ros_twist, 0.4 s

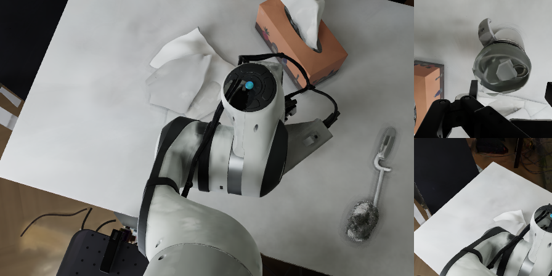R 446 4 306, 16 -12 -98, -81 55 -20, 77. Camera 155 11 1208, 26 10 -96, 36 -93 0

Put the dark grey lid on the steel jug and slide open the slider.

twist: {linear: {x: 0.001, y: 0.000, z: 0.051}, angular: {x: 0.01, y: 0.01, z: 0.00}}
gripper: {position: 0.080}
